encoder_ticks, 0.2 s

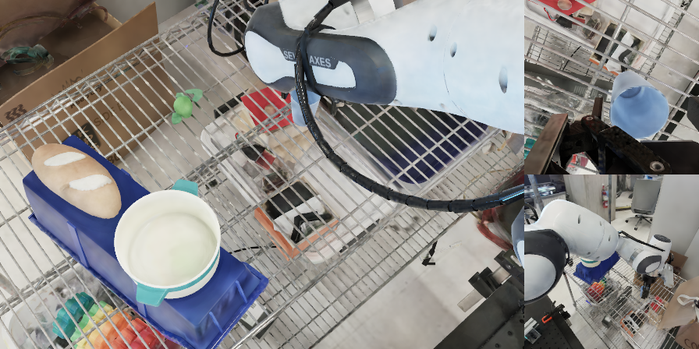R joints 6 62 -16 -69 16 127 -131, 741 -68 57, -3 -2 -100, -87 -49 4, 80. Camera 337 332 855, 38 -28 -88, -60 -80 0
2117,2751,1864,1260,2226,3494,553,80

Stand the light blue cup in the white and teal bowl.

2108,2755,1874,1264,2236,3514,538,76
